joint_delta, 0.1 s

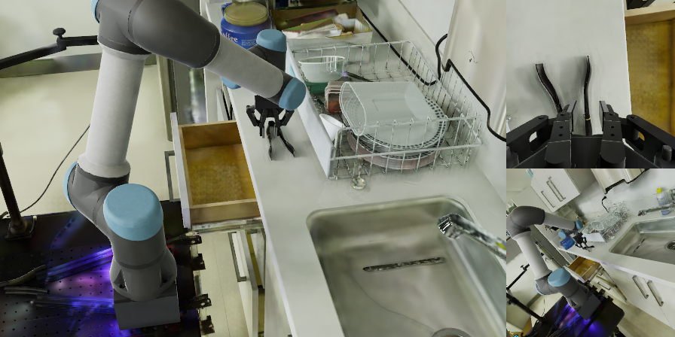R joints -145 -69 110 -131 -90 132, 420 -372 55, 0 1 -100, 13 99 1, 28. Camera -971 -86 1125, 75 -13 -65, -17 -99 0

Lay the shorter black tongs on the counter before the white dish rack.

R500481489525501500541
